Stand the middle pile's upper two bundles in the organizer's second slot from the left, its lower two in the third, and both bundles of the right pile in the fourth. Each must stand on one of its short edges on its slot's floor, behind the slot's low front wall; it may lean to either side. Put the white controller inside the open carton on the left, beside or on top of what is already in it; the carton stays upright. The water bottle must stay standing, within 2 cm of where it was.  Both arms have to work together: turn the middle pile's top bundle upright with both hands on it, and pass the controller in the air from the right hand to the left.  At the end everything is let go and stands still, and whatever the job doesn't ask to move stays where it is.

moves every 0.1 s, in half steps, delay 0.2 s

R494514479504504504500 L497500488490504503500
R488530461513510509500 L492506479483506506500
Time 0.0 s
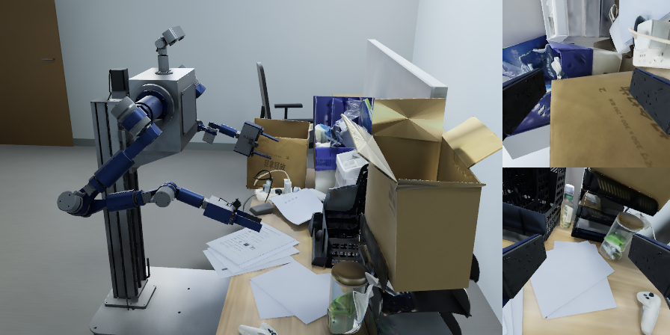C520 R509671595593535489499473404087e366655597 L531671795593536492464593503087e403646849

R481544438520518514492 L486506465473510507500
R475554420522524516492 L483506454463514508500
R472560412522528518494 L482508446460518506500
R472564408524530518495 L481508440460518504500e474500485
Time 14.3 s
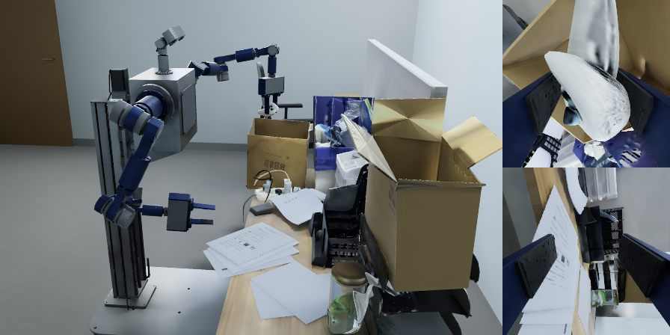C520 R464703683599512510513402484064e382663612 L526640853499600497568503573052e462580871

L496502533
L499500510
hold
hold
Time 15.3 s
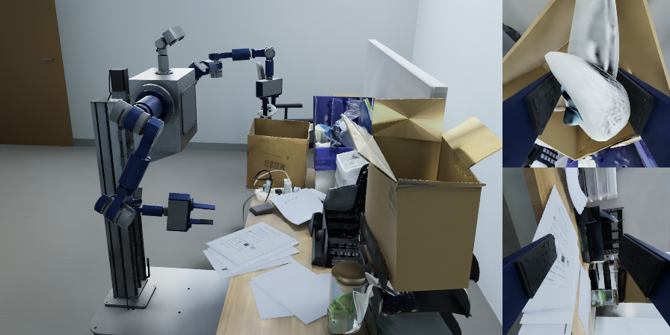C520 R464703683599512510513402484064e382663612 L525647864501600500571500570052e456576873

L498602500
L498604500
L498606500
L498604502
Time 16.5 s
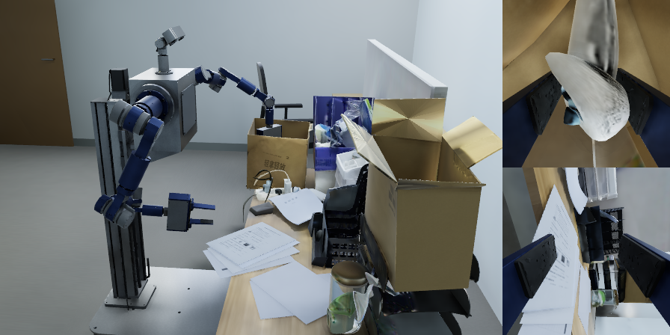C520 R464703683599512510513402484064e382663612 L526710864500600500571500571052e465596870

L496534498
L498532500
L500532500
L500528500
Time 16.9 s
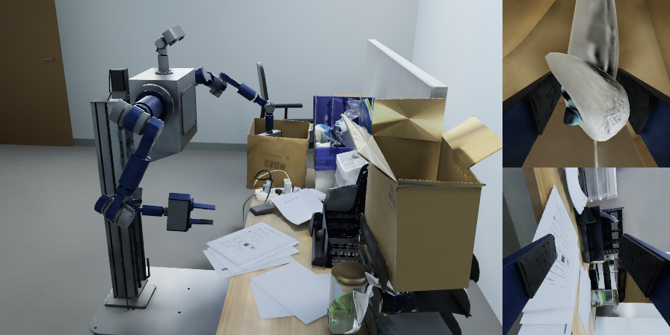C520 R464703683599512510513402484064e382663612 L526717864500600500571500571052e465602869

L500526500
L500514500
hold
hold
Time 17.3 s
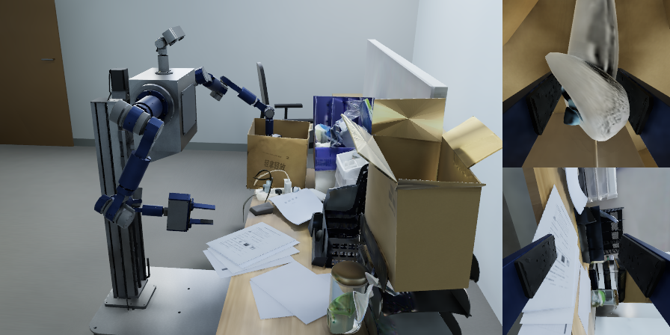C520 R464703683599512510513402484064e382663612 L526723864500600500571500571052e466606868

hold
L500500500500502500514
L500500500500502500514
L500500500500500500508
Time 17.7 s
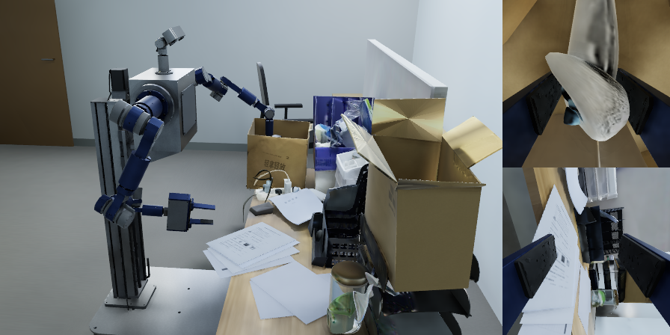C520 R464703683599512510513402484064e382663612 L526723863500600499571500571055e466606868

hold
hold
hold
L500480500
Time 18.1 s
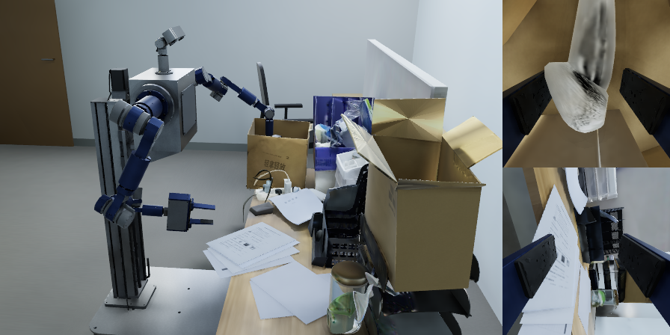C520 R464703683599512510513402484064e382663612 L526723863500600499571500570067e466606868

L500458500
L500424502
L500398502
L500378504
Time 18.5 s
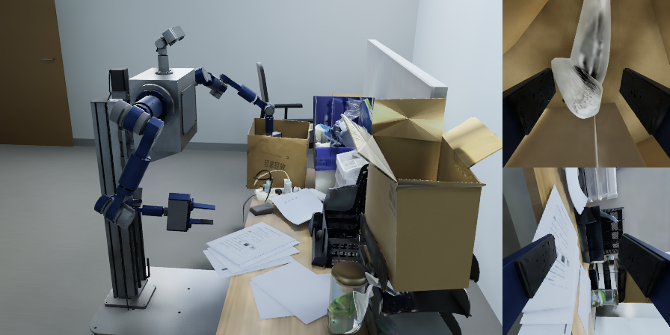C520 R464703683599512510513402484064e382663612 L526717864500600500572500570067e465601869

L500366502
L500364502
L502364502
L502364502
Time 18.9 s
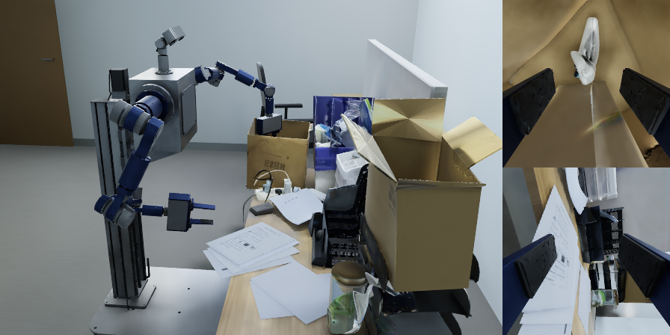C520 R464703683599512510513402484064e382663612 L526690864500600500572500570067e461586872

L502364502
L502368500
L502372496
L502400482
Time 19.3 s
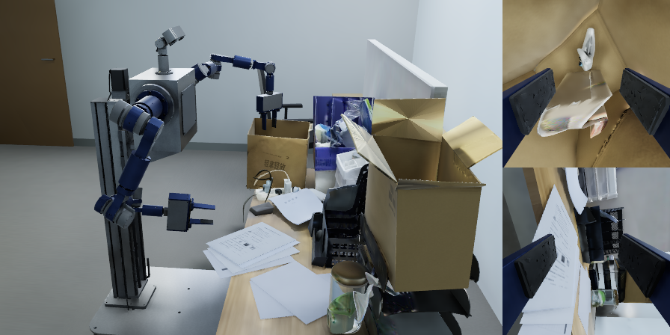C520 R464703683599512510513402484064e382663612 L525661864500600500572500570067e456577873

L503424468496498498500
L501448439494496499500
L503466415492496501500e531526489
L502486391490496501495e539534486
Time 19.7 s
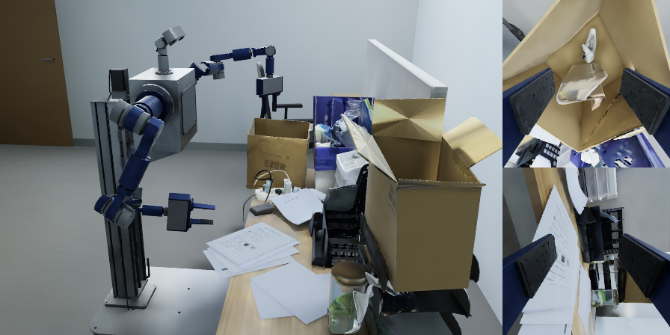C520 R464703683599512510513402484064e382663612 L525641858501600498570501571067e458579872

L500502373488494499495
L498514367486494500500
L498520367486494500500
L494526368484492500500
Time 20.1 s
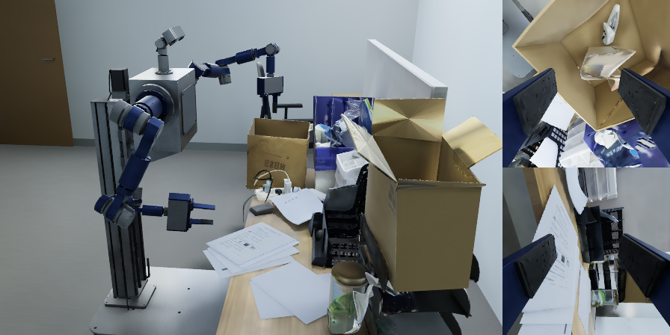C520 R464703683599512510513402484064e382663612 L526638834501600490566507575063e466585870

L492532368482492500500
L488538371480492498500
L486540373477490496500
L483544377474488497495
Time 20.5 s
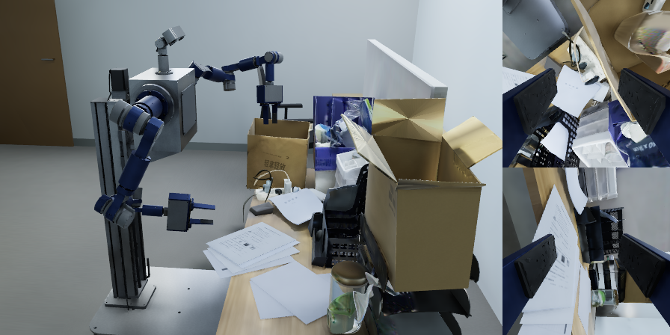C520 R464703683599512510513402484064e382663612 L525645805503597478561516578063e472593866

L479548380472488497495
L473554384472488497500
L472556388469486495500
L468558393465484496500
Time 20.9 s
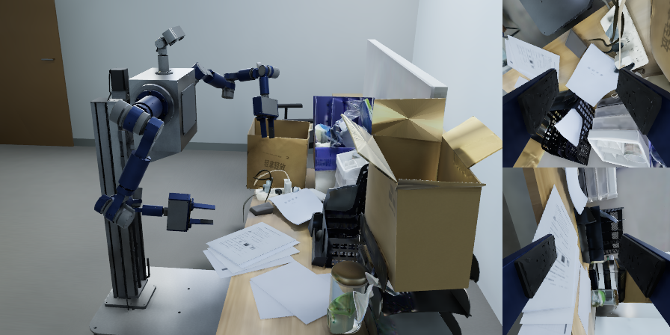C520 R464703683599512510513402484064e382663612 L521654778508591459554531578059e473603864

L467558397463486496500
L463560401463484496500
L463560403463482494500
L462560406461484494495e433594477
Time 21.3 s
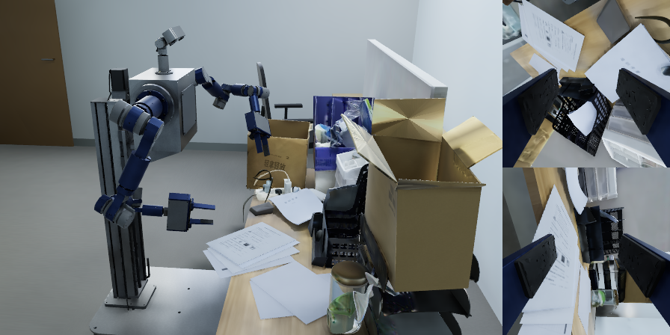C520 R464703683599512510513402484064e382663612 L515666754518576438546549574059e465618863

L460560406459484496495e416604465
L460558412459482496500
L460558414459482496500
L461554420460480498500
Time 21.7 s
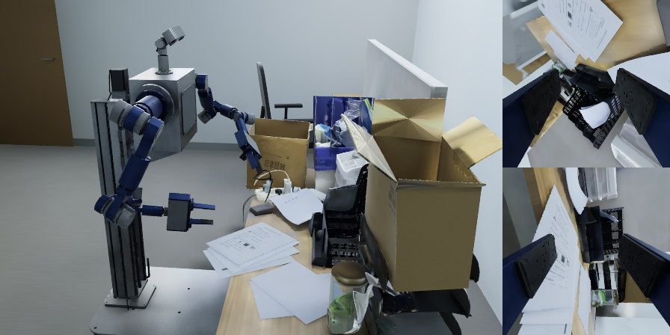C520 R464703683599512510513402484064e382663612 L508678733531553421541568562055e451638857

L464552427460480502500
L467552439461474508500
L470550449463468512500
L472548463468462520495
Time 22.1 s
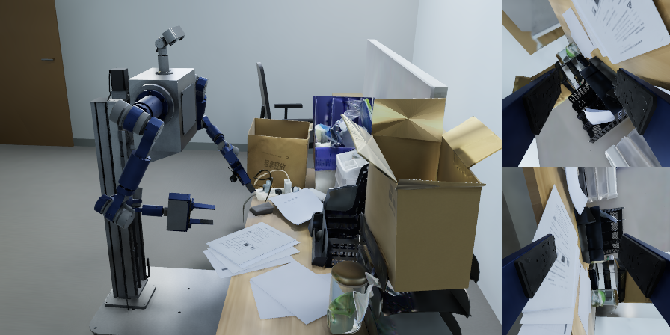C520 R464703683599512510513402484064e382663612 L501690717545528415532584544055e435653846

L476548479473458527495
L477544490479458530500
L480540500483460532500
L486532504487468528500
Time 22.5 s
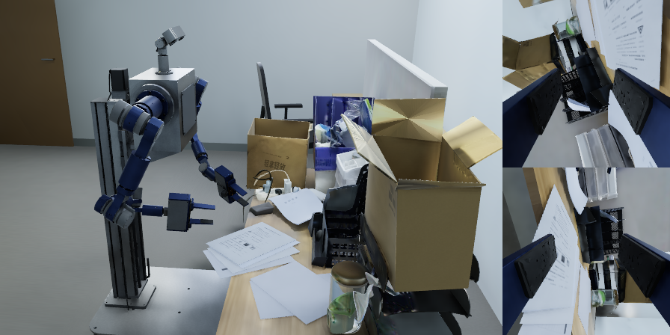C520 R464703683599512510513402484064e382663612 L495701710564519426507595530051e420662831

L490524505492478521500
L494512503497488510500
L496504500
Le509502505
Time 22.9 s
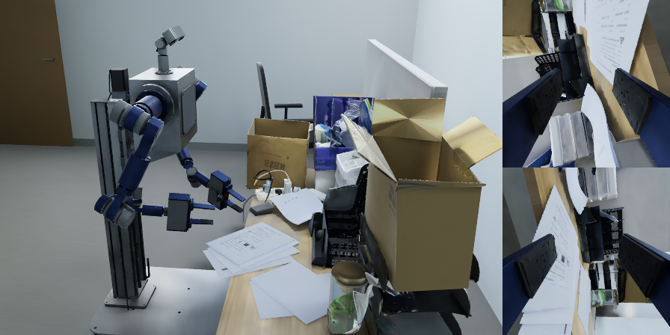C520 R464703683599512510513402484064e382663612 L493707711575526439484596521051e403663818

Le509502505
hold
hold
hold
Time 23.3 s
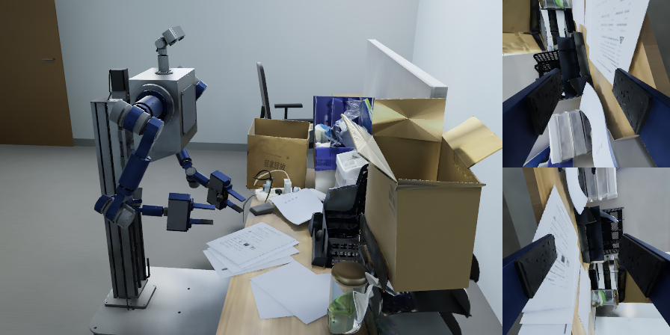C520 R464703683599512510513402484064e382663611 L493707711576526440484596521051e403663818

hold
R480500484500490498500 L500500498
R459502470502482498500 L498500498
R476540482500488498500 L498498498
R502570504 L496500496
R513580509 L496500496
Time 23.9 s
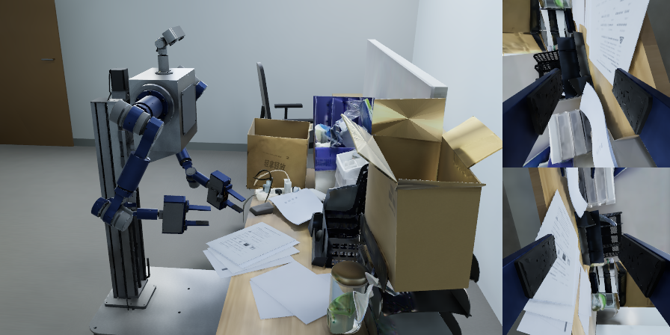C520 R459705679598511517514402484064e383662606 L493707711576526440484596521051e403663818

R517582504 L498500498
R543558507 L498500498
R570530511 L496500496
R569512509 L496498496498500500500
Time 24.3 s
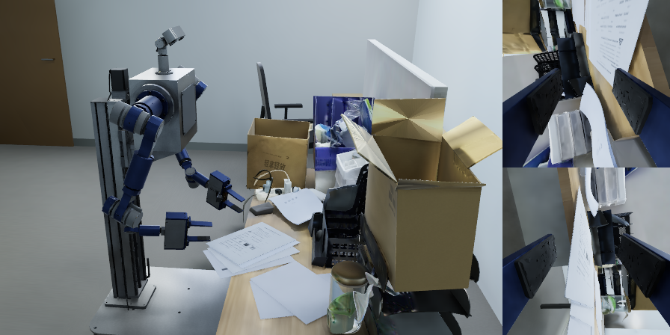C520 R462722680598511518514402485064e389665614 L492707711575526440483596521051e402663818

R561502509 L496498498
R535498506500500500481 L498500498
R508494503500500500481 L498500496
R500486500500500500475 L496500496
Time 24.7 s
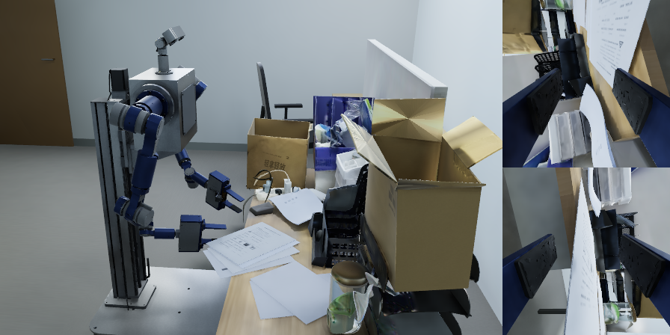C520 R476724682598510518513402485058e396667618 L491707710575526440483597520051e402663817

R500480500500500500480 L496500498
R500478498500500500475 L498498498
R500478498500500500480 L496500496
R500482498500500500484 L496500496
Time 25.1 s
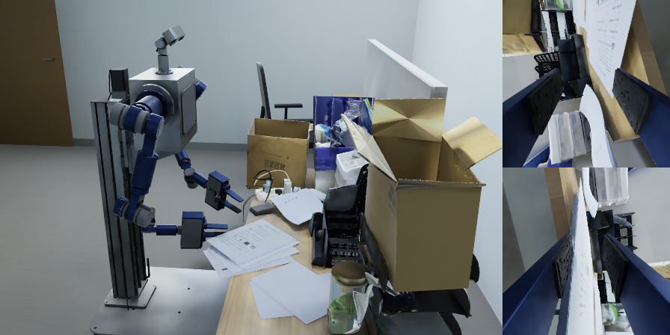C520 R477720683598510518513402484023e396667616 L491707710575526440483597520051e402663817

R502486498500500500489 L498498498
R502484498 L503502494
R502478498502500502500 L509504491
R500476498505500506500 L518506484
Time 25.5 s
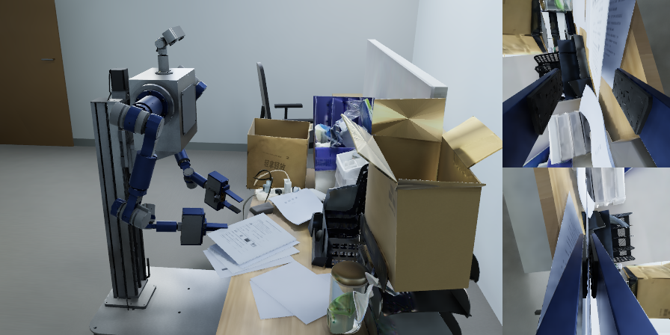C520 R477716683598510518512402484002e395666612 L490708709575526440483597520051e402663817

R502474496505500506499 L526508479
R502482498 L533508472
R500490498502500502499 L539510470
R500496500 L539510470498500500493
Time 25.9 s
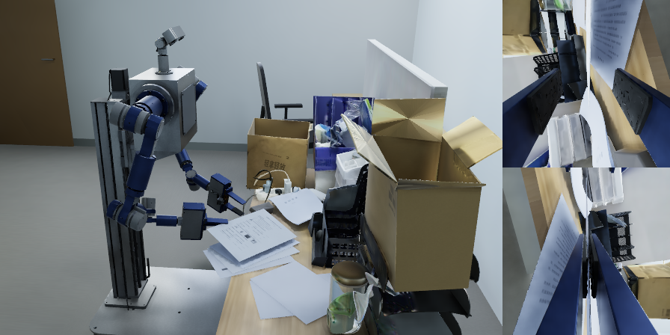C520 R478711682598512518515403481002e393666608 L494709706575525439484597520051e405665813

L537510470498500500493
L528508477500500500478
L519504486500500500479
L509502493500500500469
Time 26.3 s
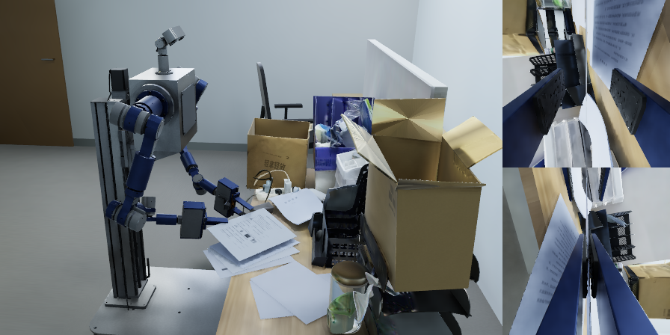C520 R477710682598512518516403480002e392665607 L502711699575525439483597520039e411668807

L504500496500500500474
hold
hold
hold
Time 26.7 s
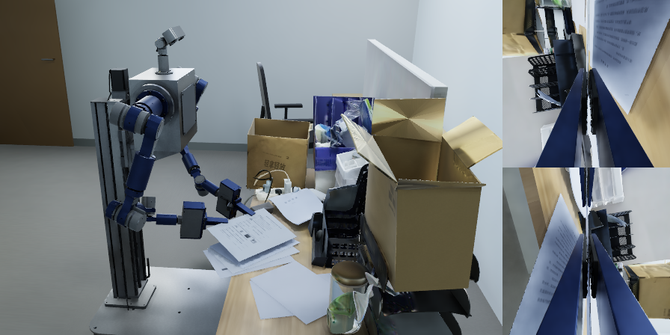C520 R477711682598513518516403480002e392665607 L504712698575525439483597520002e413668805

hold
R502482498496498500499 L502484500496498498499
R506464495492496501499 L504470500490496499499
R515446488486494500499 L511456495484494500499
R520434484480494500499 L519444490480494498499
R530428479478494498499 L526440481478494498499
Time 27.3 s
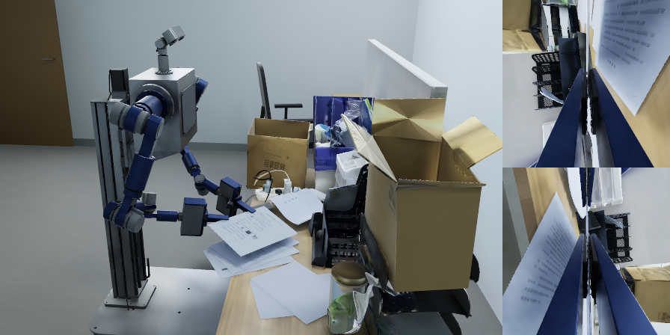C520 R479705681597514519517402487001e391665603 L505708698577522440483598513002e413668804

R535426474478494498499 L533440474476496499499
R539430470476496499499 L539442470475496497499
R543434469476498499499 L541446467475496497499
R545438471476498499499 L545448467476496499499
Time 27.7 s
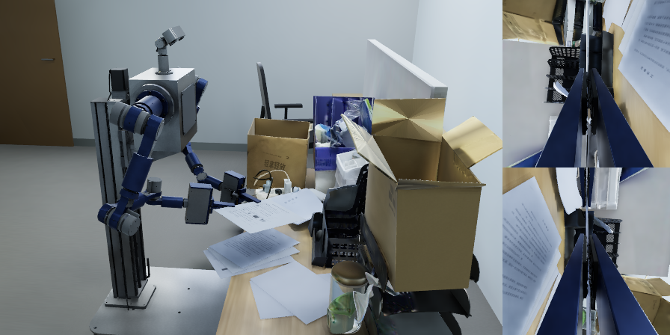C520 R486689676596517521516401505001e391662593 L511695693579510440483598495002e418669802

R547440471476496501499 L549452469474496499499
R551444470474496503499 L551458468474496501500
R553444472474496503499 L551460468474496501500
R554448478474494505499 L551466472472494503499
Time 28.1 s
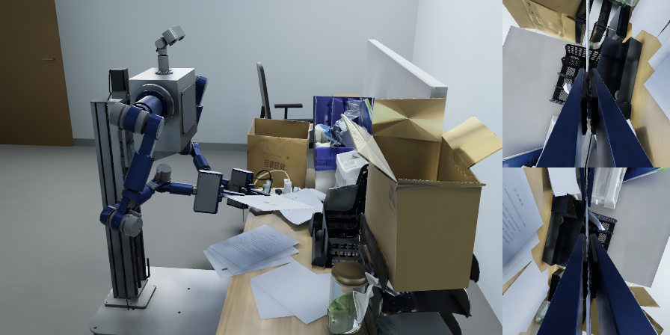C520 R496676670596521519516405525001e396662588 L521685686581499441483595475002e429670795

R556452480473494507499 L552470474470494505499
R551458486471494511499 L542480477469494509499
R544462493469494513499 L534488480467494514499e517490450
R534468500467496516499 L524498483466496516499e507490455
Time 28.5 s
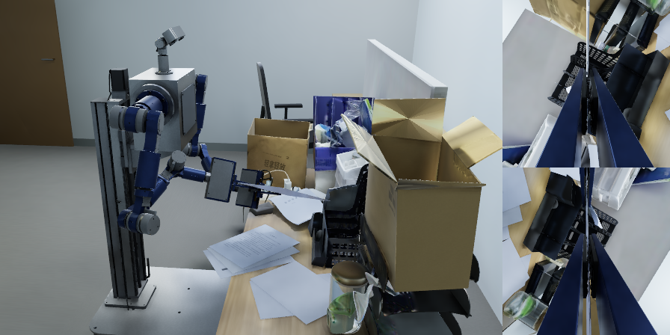C520 R507665665594530518518413546001e411662587 L531679680584490446481587454002e439669786

R529472505466496518499 L515502486466496518499
R519478510464498520499 L505506487464496520499
R513480513464498520499 L496510486464496520500
R506484515466498522499 L489508487464498520499
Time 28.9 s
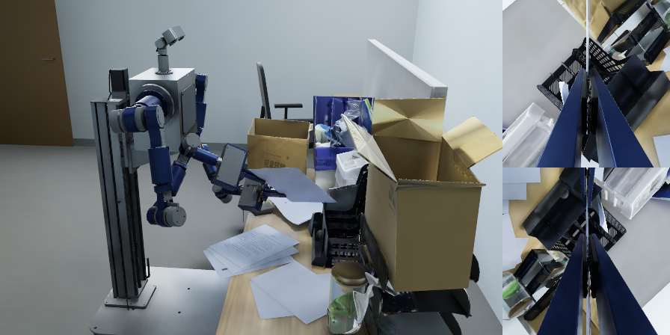C520 R514659665588546511527431568001e431662598 L535679677587488452472569433002e441667777

R502486516464500524499 L483508488462500522499
R498488520462500524499 L478510486462500524499
R492490521462500524499 L474508485462500524499
R490490519464502522499 L470506485462500522499
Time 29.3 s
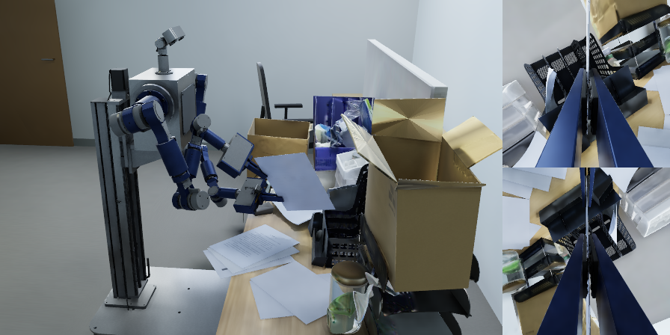C520 R515656669579562497536458583001e448657619 L533682674589491456463542417002e440665771

R488492519466502520499 L468504487464500522499
R490494517474502517499 L475500491472500517499
R491496513479500514499 L479498492479500512499
R494498505491500507499 L490498497489500505499e479498492
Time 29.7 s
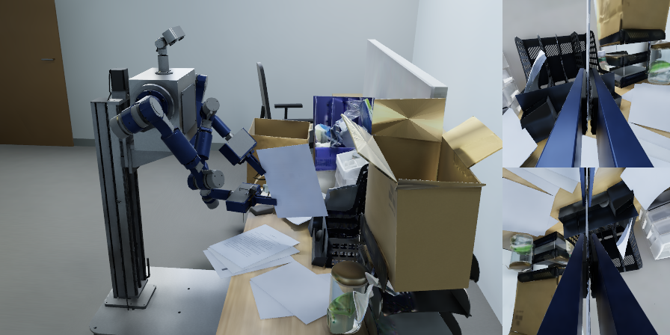C520 R513655673568570479541488590001e458648636 L526684671590495458458512410002e436665768

Le485498494
hold
hold
hold
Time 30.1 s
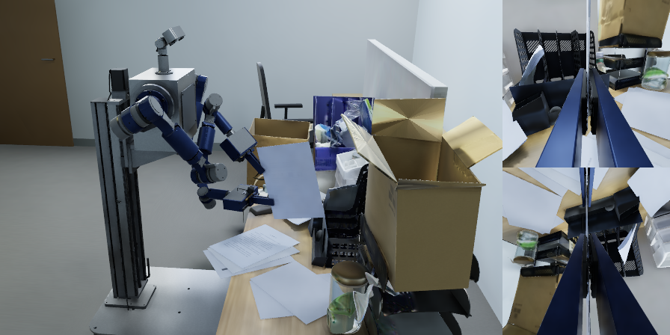C520 R513654674565572475541495591001e460644640 L524684670591495458458504409002e433664766

L500498500500498500530
L500498500500500500530
L500500500500500500510
hold
hold
